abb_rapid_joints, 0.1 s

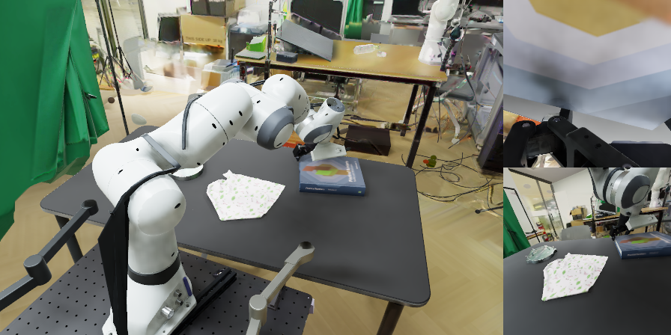R joints -27 68 17 -64 15 143 -72, 807 -159 24, 35 30 -89, -64 77 1, 87. Camera -403 -414 778, 77 32 -55, 39 -92 0
MoveAbsJ [-26.5,67.7,17.3,-64.5,14.7,143.1,-72.2], vmax, fine, tool0;
g_MoveTo 86.8;

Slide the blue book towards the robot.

MoveAbsJ [-26.1,61.9,12.6,-72.9,12.5,143.5,-68.8], vmax, fine, tool0;
